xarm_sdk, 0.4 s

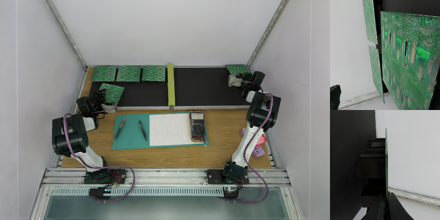R 584 -457 110, 94 3 -34, 34 1 94, 2. L 418 348 106, 91 -22 -34, -34 8 -94, 88. Camera -164 7 950, 51 0 -86, 0 -100 0
right.set_servo_cartesian([584.4, -457.2, 110.1, 110.1, -0.1, 91.9])
right.set_gripper_position(23)
left.set_servo_cartesian([418.0, 348.4, 105.7, -110.1, -0.2, -103.3])
left.set_gripper_position(846)

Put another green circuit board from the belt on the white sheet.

right.set_servo_cartesian([580.3, -454.4, 107.1, 110.3, -0.6, 92.7])
right.set_gripper_position(418)
left.set_servo_cartesian([417.9, 348.2, 105.4, -110.2, -0.3, -103.3])
left.set_gripper_position(596)
